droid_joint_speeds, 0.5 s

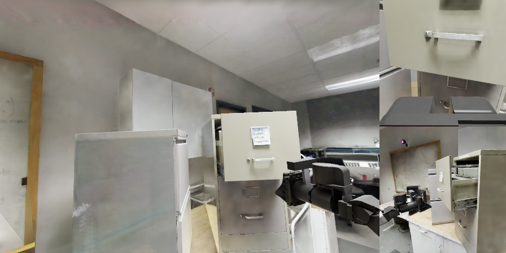R joints -18 51 71 -17 10 -4, 285 -125 416, 89 -46 3, -46 -88 6, 0. Camera 69 517 626, 73 -68 10, -68 -73 -4

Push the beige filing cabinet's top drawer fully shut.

[-0.18, 0.26, -0.06, 0.72, 0.05, 0.01, 1.00]
